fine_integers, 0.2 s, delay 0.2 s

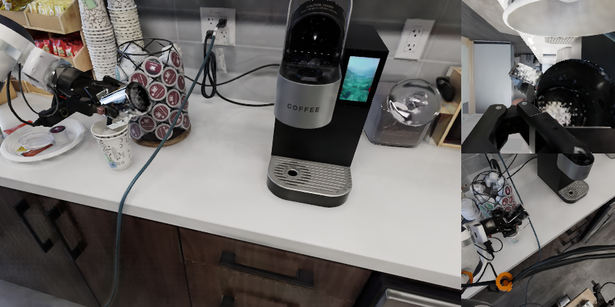R 564 -161 182, -1 -96 -29, 100 -1 -1, 70. Camera 68 -577 490, 77 23 -60, 30 -96 0
56390,-16150,18160,14300,14242,-10668,7018

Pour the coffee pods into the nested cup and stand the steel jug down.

55600,-18340,20491,18122,18106,-6693,2968
